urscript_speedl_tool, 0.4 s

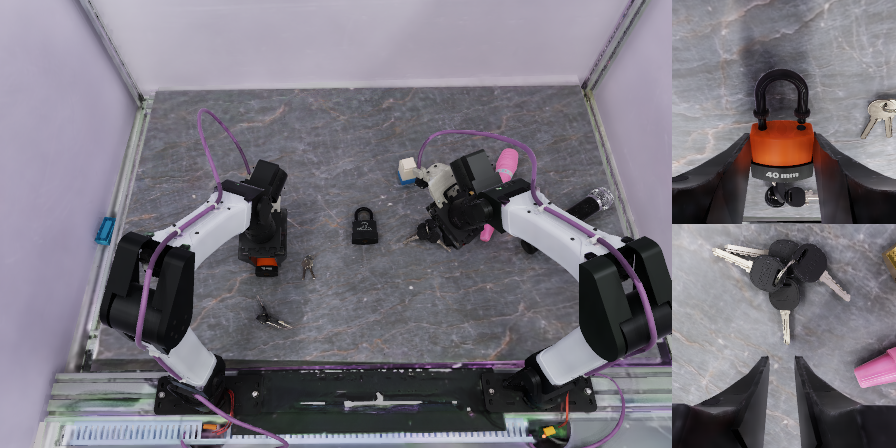R 201 916 459, -30 90 32, 74 1 67, 19. L -173 939 424, -2 98 18, 100 1 1, 42. Camera 979, -3 88 47, 100 3 0

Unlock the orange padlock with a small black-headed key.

speedl(in_tool([0.000, 0.000, 0.000, 0.00, 0.00, 0.00]), a=5) # right
rq_move(204) # right
speedl(in_tool([-0.004, 0.002, 0.024, 0.00, 0.00, 0.01]), a=5) # left
rq_move(170) # left
